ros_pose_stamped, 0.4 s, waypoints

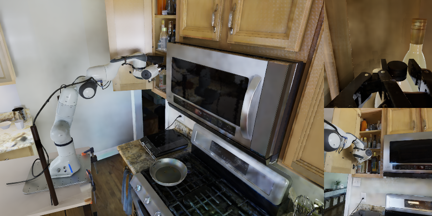R 809 238 701, 64 77 -2, 77 -64 -1, 37. Camera 237 -1375 1078, 30 86 -41, 94 -33 0
pose: {position: {x: 0.8094, y: 0.2382, z: 0.7007}, orientation: {x: -0.647, y: -0.298, z: -0.633, w: 0.302}}
gripper: {position: 0.0371}

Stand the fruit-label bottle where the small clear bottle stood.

pose: {position: {x: 0.8063, y: 0.2357, z: 0.6996}, orientation: {x: -0.639, y: -0.299, z: -0.642, w: 0.301}}
gripper: {position: 0.0370}
